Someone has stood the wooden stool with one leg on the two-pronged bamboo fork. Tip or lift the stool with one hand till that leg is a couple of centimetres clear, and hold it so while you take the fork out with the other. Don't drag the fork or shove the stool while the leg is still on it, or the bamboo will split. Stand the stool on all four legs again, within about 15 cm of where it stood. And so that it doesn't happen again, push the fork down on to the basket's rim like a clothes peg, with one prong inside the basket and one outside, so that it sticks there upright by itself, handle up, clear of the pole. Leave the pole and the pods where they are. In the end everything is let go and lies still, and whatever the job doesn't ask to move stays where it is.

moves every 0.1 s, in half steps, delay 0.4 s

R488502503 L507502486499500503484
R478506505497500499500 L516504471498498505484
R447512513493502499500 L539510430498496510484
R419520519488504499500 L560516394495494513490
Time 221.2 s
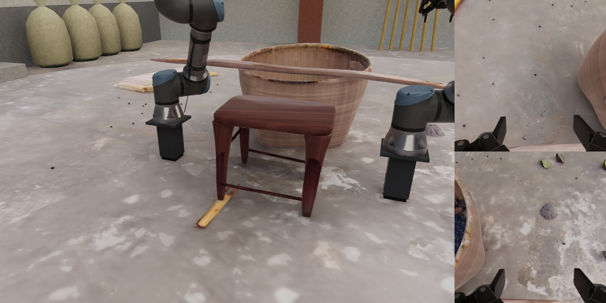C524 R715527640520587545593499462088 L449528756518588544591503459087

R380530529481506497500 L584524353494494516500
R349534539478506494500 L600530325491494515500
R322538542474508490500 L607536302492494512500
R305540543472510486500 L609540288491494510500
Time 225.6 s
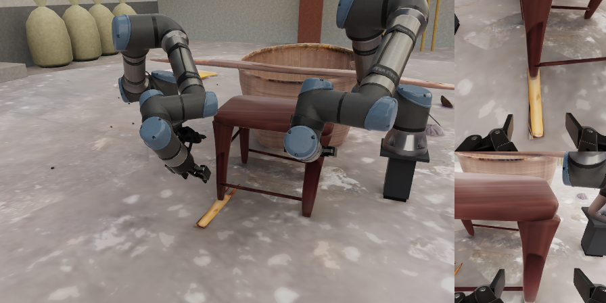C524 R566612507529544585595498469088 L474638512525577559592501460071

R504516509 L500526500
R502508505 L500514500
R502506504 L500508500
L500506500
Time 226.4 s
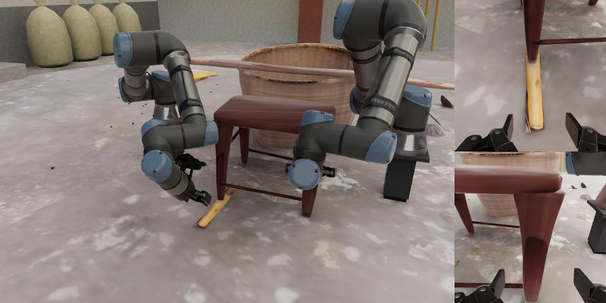C524 R567625509527539588596500470088 L474656510526575560592500461071

hold
hold
R503504512501500502500 L503504507
R506512524 L506512515
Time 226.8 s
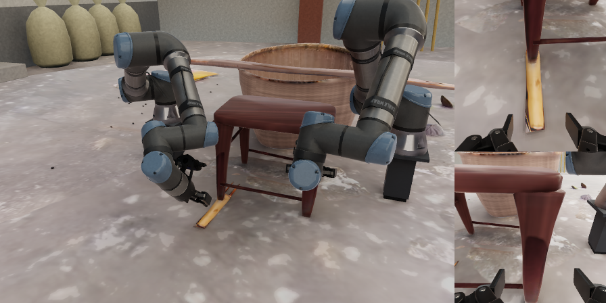C524 R567626510527539588596500470088 L474656510526575561592500461071

R517532558502502505500 L514534537
R524548590501504508500 L522552560
R531554609501504508500 L529566575
R536556620501504506500 L534576586
R533548608 L533578584
R530540592 L532576578
R523528571 L527568567
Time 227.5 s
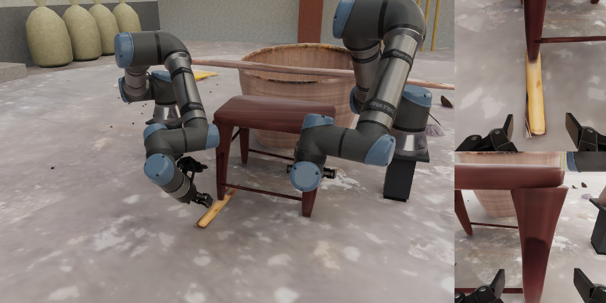C524 R569629515527539588595502470088 L475660514526575561592500461071

R516520552 L522560556
R510512533500500500460 L518554547
R506506519500500500460 L515548539
R502502510500500500460 L512540532
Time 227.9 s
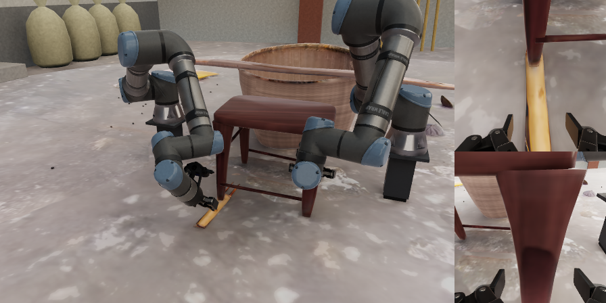C524 R573635528528539588595504469088 L479669523526575560592500461071

R501500506 L510534526
R499498503500500500460 L507528521
R503498503500502500460 L505522517
R503494503500502500460 L504516514
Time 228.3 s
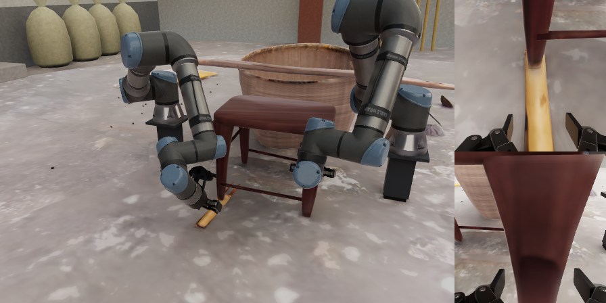C524 R575637533528539588595504469088 L481675529526575560592500461071

R503492503500502500460 L504510509
R501486506497502499490 L502506505
R500482509495500498490 L502502504
R499478513492500497490 L502502504
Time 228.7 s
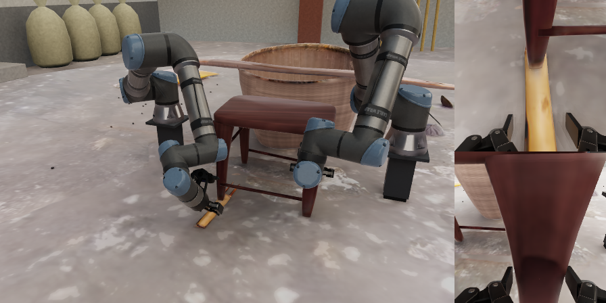C524 R574637533527539588595504469070 L482680531526575560592500461071

R497474517489500496490
R498468521488500497490
R499464522486500498490
R502460525485500500490
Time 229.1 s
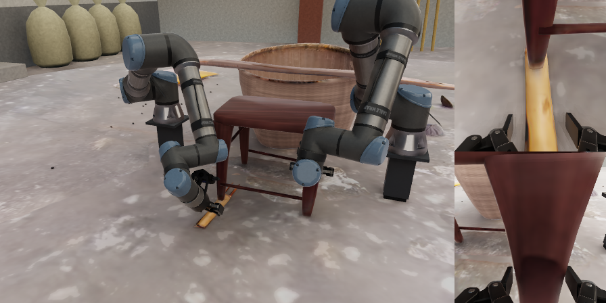C524 R574636534527539588595504469070 L482680532526575560592500461071

R506458528486500502490
R508462527486500504490
R508464527486500504490
R506470524490500502490
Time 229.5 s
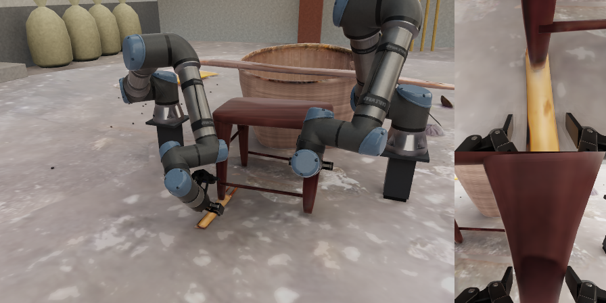C524 R574633536528543586595501469070 L483680532526575560592500461071

R504476518492500501490
R504484514
R502490510
R501494506
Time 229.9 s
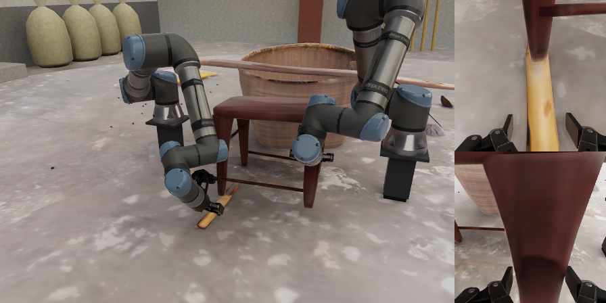C524 R575629538527548583595500469070 L483681532526575561592500461071

R500496504
R500496504
R499496503
R499496503
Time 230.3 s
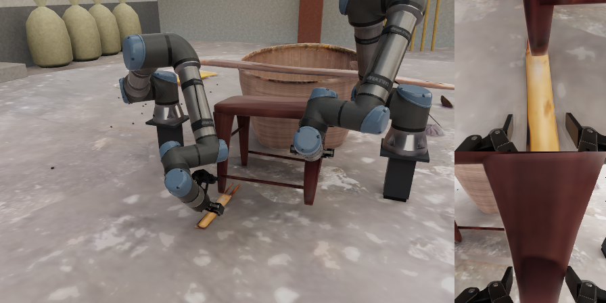C524 R575627540527551582595500469070 L483681532526575561592500461071

R499496503
R499496503
R499496503
R499498503
R499498503
R499498503
R499496503
R499496503 L502500499500500500460
R499496503 L504502498500498500460
R499496503 L504502498500498500460
R499498503
R499498503 L503502501500500500460
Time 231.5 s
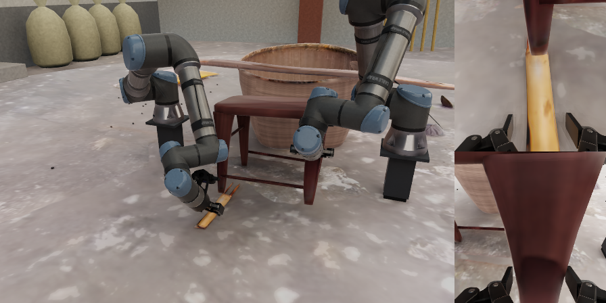C524 R575627540527551582595500469070 L483681532526575561592500461071

R499498503 L501500502500500500460
R499496503 L501496502500500500460
R499496503 L501490502500500500460
R499496503 L496486502
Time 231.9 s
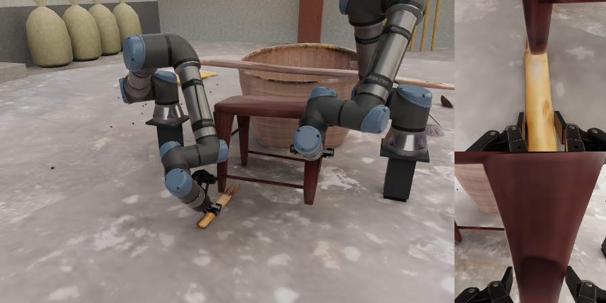C524 R575627540527551582595500469070 L483681532526575561592500461043

R499496503 L493480503
R499498503 L483480505
R499498503 L473482508
R499498503 L457486510
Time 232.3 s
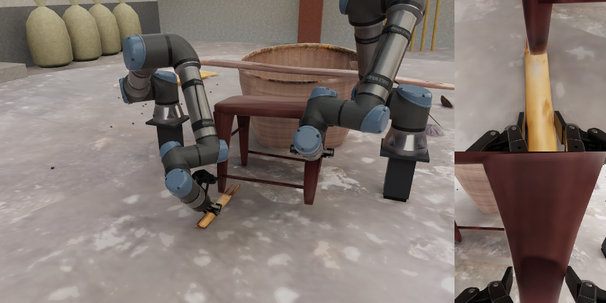C524 R575627540527551582595500469070 L483681532526575561592500461043

R499496503 L445490514
R499496503 L426480520
R499496503 L411470522
R499496503 L402430526
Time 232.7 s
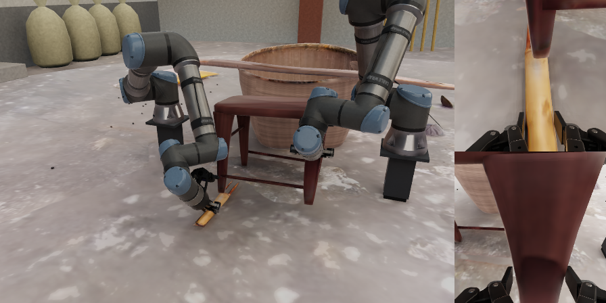C524 R575627540527551582595500469070 L481679533525575561592500461043

R499498503 L397396528
R499498503 L409376532498498496490
R499498503 L423366534498496495490
R499496503 L443386530497494493490
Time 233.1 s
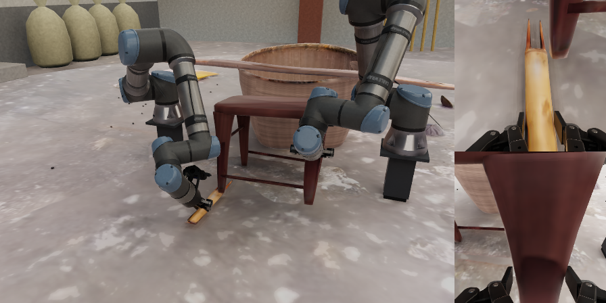C524 R575627540527551582595500469070 L473677535525575561592500461043

R499496503 L459408525495494493490
R499496503 L475438518496496495490
R499496503 L485462511
R499498503 L492478506
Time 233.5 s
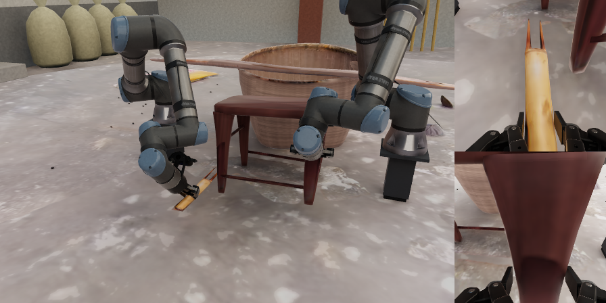C524 R575627540527551582595500469070 L463666538526575561592499462043

R499498503 L495488502
R499498503 L496492502
R499496503 L498496501
R499496503
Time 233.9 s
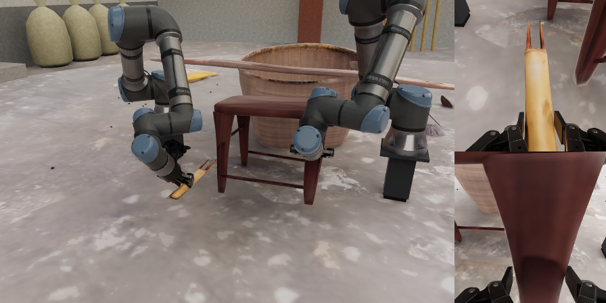C524 R575627540527551582595500469070 L459656541526576560593496464043

R499496503
R499496503
R499498503
R499498503
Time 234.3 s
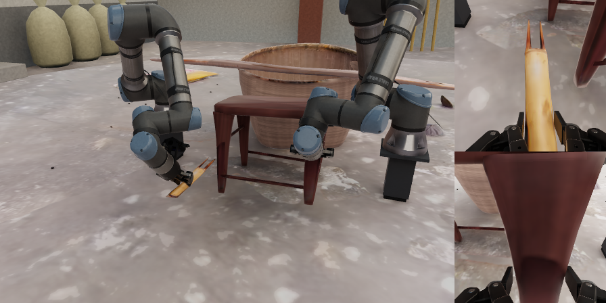C524 R575627540527551582595500469070 L458655541526576560593496464043

R499498503
R499496503
R500502500 L493488510
R498506496502500499490 L487476519499498498490
R496516491505500498490 L474438549498492495490
R494524485510500498490 L460404577493488490490
R493534479514500496490 L456364607490482487490
R491538475515500495490 L455334629486478484490
R491540475515500495490 L467314644483474481490
R492538477515500495490 L478300652481470478490
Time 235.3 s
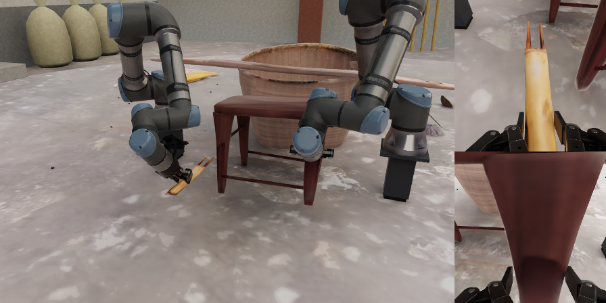C524 R575628540527551582595500468070 L457651544526576560594495465043

R494534481513500494490 L501294655479468477490
R495530483511500495490 L516292655476466476490
R495522489509500496490 L537292652476462476490
R496518491507500497490 L551294650473460475490
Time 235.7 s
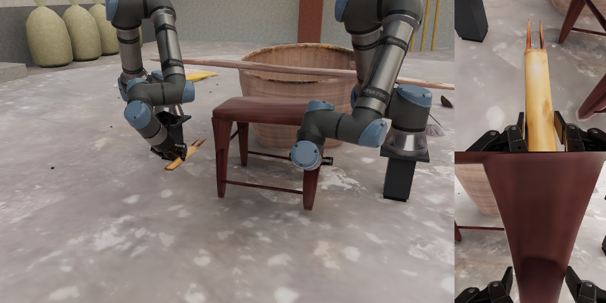C524 R574632537528545585595500468070 L452633558526577558596487473043

R498512495 L566296650473458475490
R498508496 L576298648473456475490
R499504498504500498519 L586302650473454475490
R500502500502500499519 L591306652474452476490
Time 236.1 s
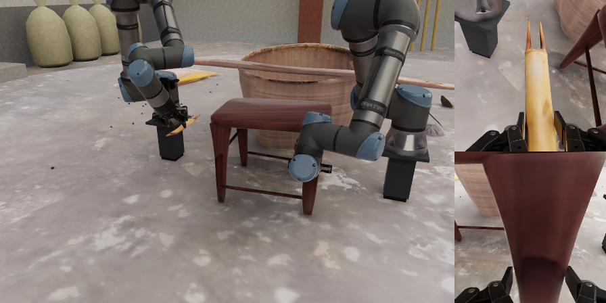C524 R573636535529541587595500468070 L454607575526580554596476489043

R500500500502500499519 L595310655476450476490
R500498500500500500519 L600312657476450476490
R495492485500500500517 L601318663479448477490
R491486469 L602324667481446476490
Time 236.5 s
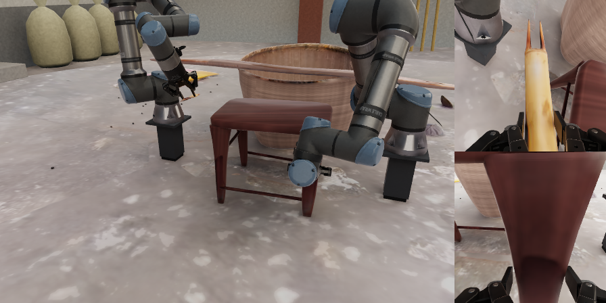C524 R573637534529539587595500468070 L463583593526583549593466509043

R478466431 L601330674483444477490
R469450400 L601334678484442479490
R462436379 L601340685484440479490
R457428368 L601344689486440478490
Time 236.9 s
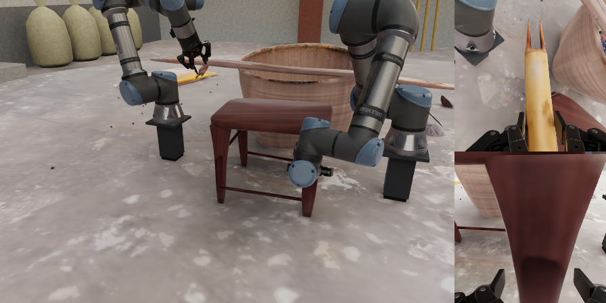C524 R573637534529539587595500468088 L476560611524586546585459532043

R463436387 L599350694486440478490
R470446408 L598354697488440477490
R482462440 L599360703489440474490
R490476463 L597366709488440473490
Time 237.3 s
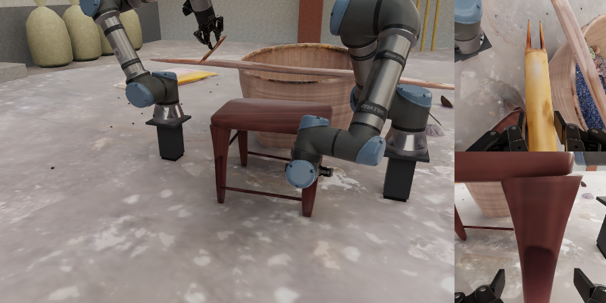C524 R570633526529539587595500468088 L487542629521587545573455552043

R496488480 L597376713488442473490
R498494490 L595382718489442470490
R500498496 L594392723488444468490
L592398728489444465490
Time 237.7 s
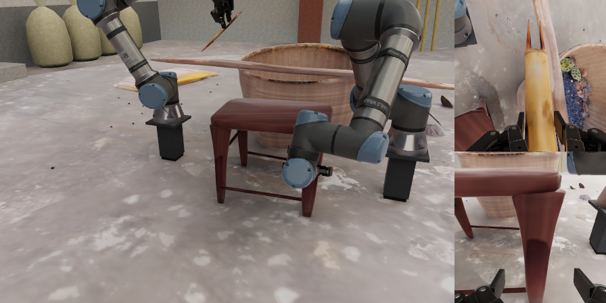C524 R565625512529539587595500468088 L501523655518588545550453572043

L592408733487446462490
L591414735488448459490
L591424740488450457490
L592430742487452456490
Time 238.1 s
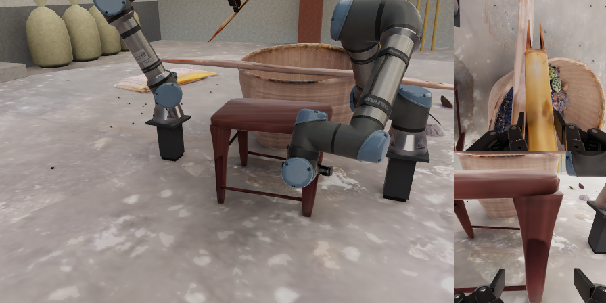C524 R565624510529539587595500468088 L514508681517588545525452584043

L589440745485454452490
L588446748484454450490
L582456750485456447490
L579462754485458446490
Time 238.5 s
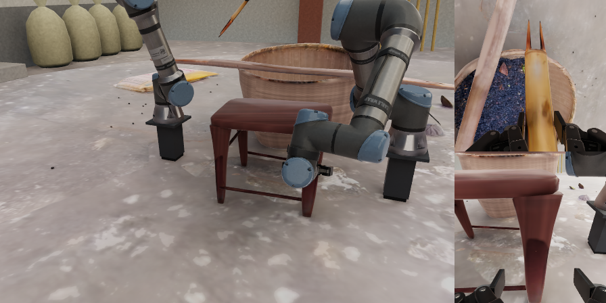C524 R565624510529539587595500468088 L525498709522587544498455589043

L576474755484460444490
L572484757483462442490
L564504754480464441490
L559518752480466439490
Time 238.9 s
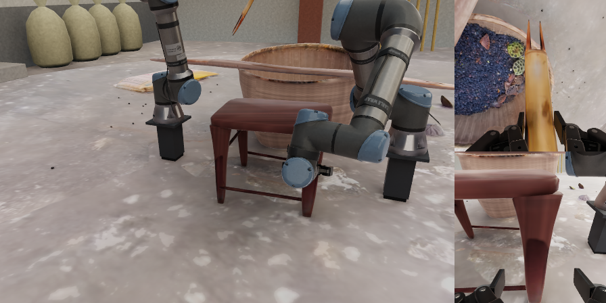C524 R565624510529539587595500468088 L536491738531584544472464589043

L549544719480472445490
L540562688483478451490
L526568633486484464490
L517568587489490476490
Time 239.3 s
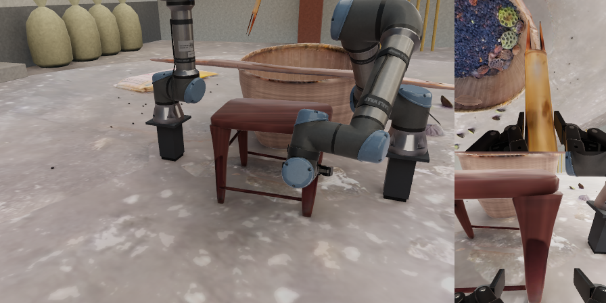C524 R565624510529539587595500468088 L546489768544578544451479585043

L508552549494494485490
L504536524497496493490
L501520513
L500512504
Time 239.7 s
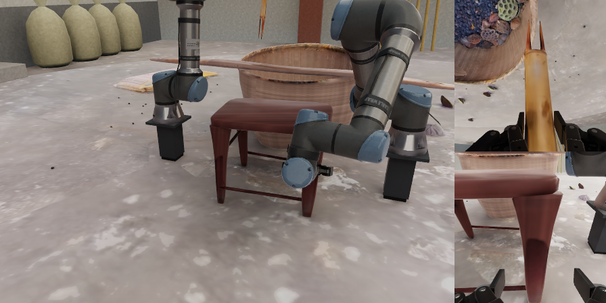C524 R565624510529539587595500468088 L551495792555571544440497580043

L499506503
L500504500
hold
hold
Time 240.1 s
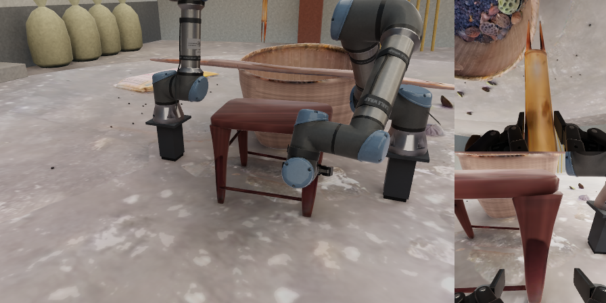C524 R565624510529539587595500468088 L552500796557570544439501579043

hold
hold
hold
L495504498501502497490
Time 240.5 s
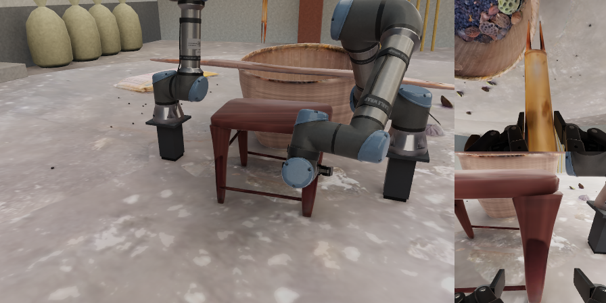C524 R565624510529539587595500468088 L552501796557570544438501579043

L489508496
L482514495504502494490
L477516493506502493490
L480524494506500493490
L484530494505500496490
L489534496
L494536496
L497540499
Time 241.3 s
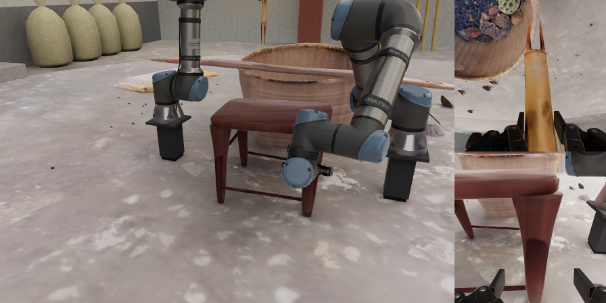C524 R565624510529539587595500468088 L550502796559568544439502579043

L499542498
L499552498
L499562498
L499564498
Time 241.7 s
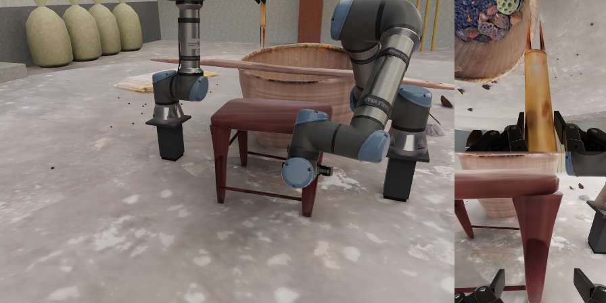C524 R565624510529539587595500468088 L549507795559567545439502579043

L500564500
L500556500
L500548500
L500540500
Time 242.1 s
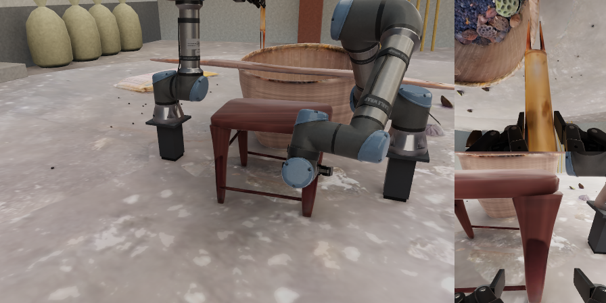C524 R565624510529539587595500468088 L549513795560567545439501579043

L500534500
L500530500
L500526500
L500522500
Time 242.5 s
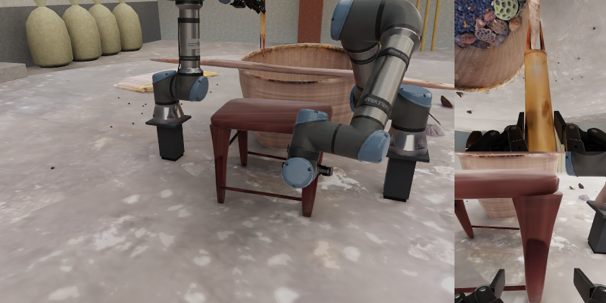C524 R565624510529539587595500468088 L548520795560567545439501579043

L500518500
L500514500
L501512502
L501510502
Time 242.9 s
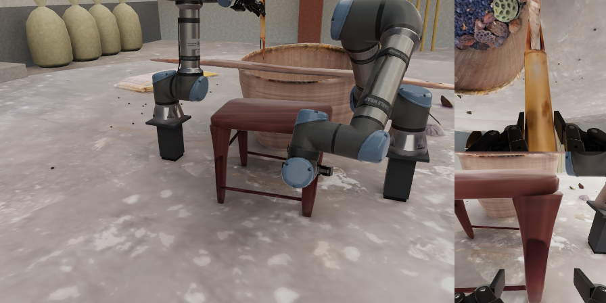C524 R565624510529539587595500468088 L548523795560566545439501579043

L501508502
L498506501
L498504501
hold
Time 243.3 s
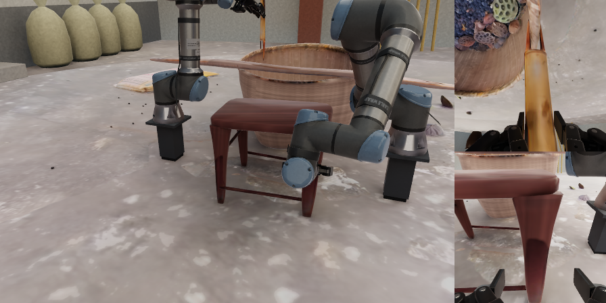C524 R565624510529539587595500468088 L548525795560566545439501579043

hold
hold
hold
L501504502
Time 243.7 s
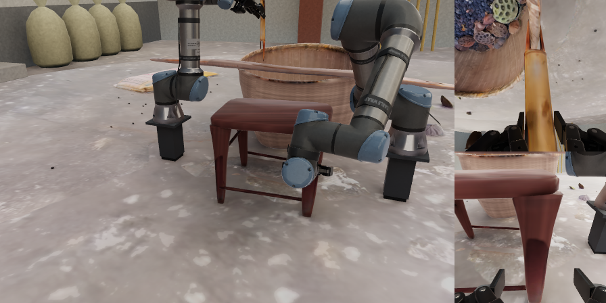C524 R565624510529539587595500468088 L548526795560567545439501579043

L501508502
L500512500
L500516500
L500518500
L500518500
L500518500
L501516502
L501514502
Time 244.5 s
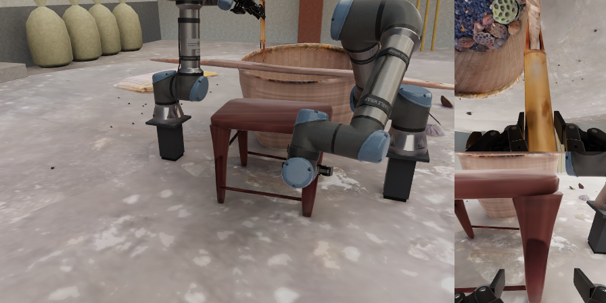C524 R565624510529539587595500468088 L548527795560566545439501579043

L501510502
L500506500
hold
hold
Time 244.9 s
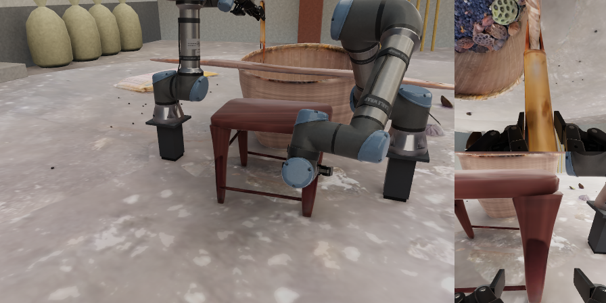C524 R565624510529539587595500468088 L548529795560566545439501579043

hold
hold
hold
L500504500
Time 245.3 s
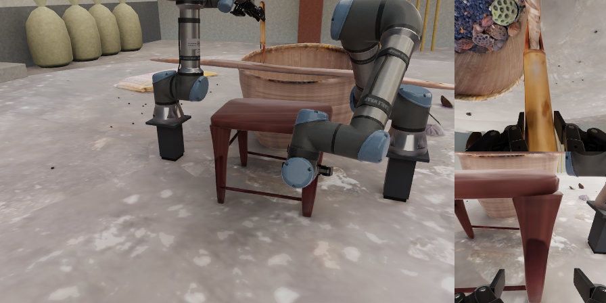C524 R565624510529539587595500468088 L548530795560566545439501579043

L500510500
L500514500
L500518500
L500520500
L500524500
L500526500
L500528500
L500528500
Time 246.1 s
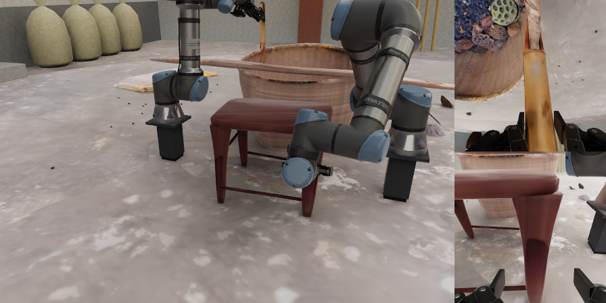C524 R565624510529539587595500468088 L548531795560566545439501579043

L499530498
L499528498
L499524498
L500504500500500500464
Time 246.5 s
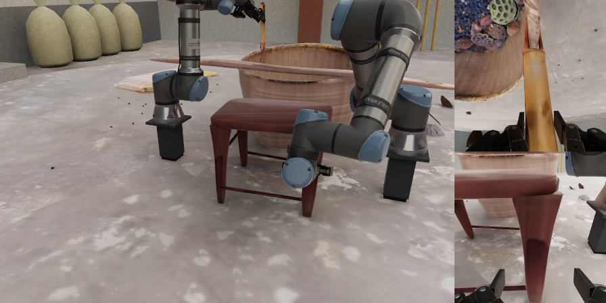C524 R565624510529539587595500468088 L548531795560565546439500579043

L500502500500500500470
L500500500500500500482
hold
hold
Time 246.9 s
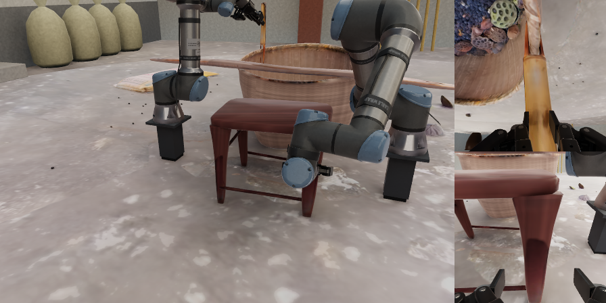C524 R565624510529539587595500468088 L548535795560567545439501579024

hold
hold
L500500500500500500540
L500500500500500500540
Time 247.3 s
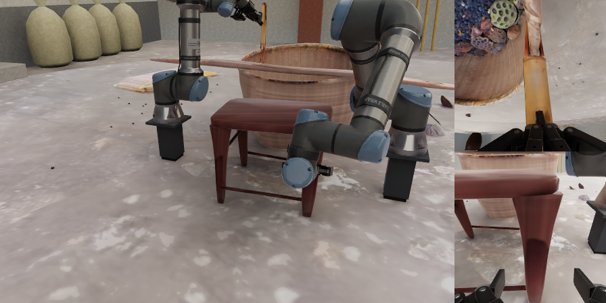C524 R565624510529539587595500468088 L548535795560567545439501579000

L500500500500500500540
L500500500500500500540
L500500500500500500540
L500500500500500500540
L500500500500500500528
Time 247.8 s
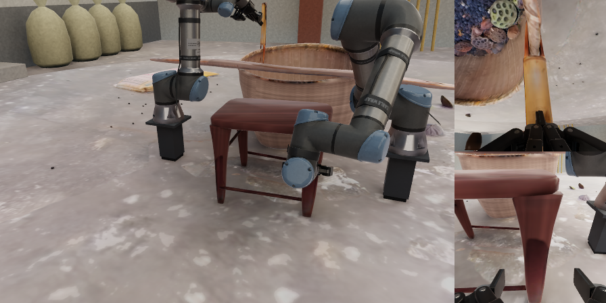C524 R565624510529539587595500468088 L548535795560567545439501579006

L500500500500500500528
L500500500500500500519
hold
hold
